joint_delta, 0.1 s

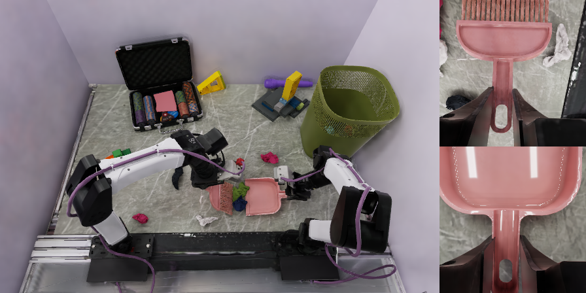R joints -11 74 36 -58 -36 -101, 168 -264 48, 2 59 -81, 100 -3 0, 26. L joints -54 94 76 -58 12 37, 175 32 130, -4 -32 -95, -100 5 2, 21. Camera -180 9 947, 52 -3 -85, -2 -100 3

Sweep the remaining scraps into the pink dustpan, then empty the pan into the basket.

R500493496503507501474 L457571588494475446479
